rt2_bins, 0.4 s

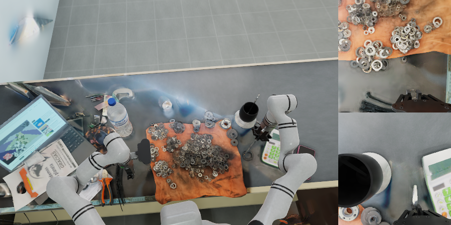R 401 -400 48, 0 -1 -100, -76 -65 0, 6. L 314 188 46, 0 0 -100, -100 0 0, 17. Camera 9 32 1128, 47 -3 -88, -12 -99 -2

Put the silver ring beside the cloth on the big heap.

0 128 136 133 128 128 133 255 130 107 129 130 126 100 204
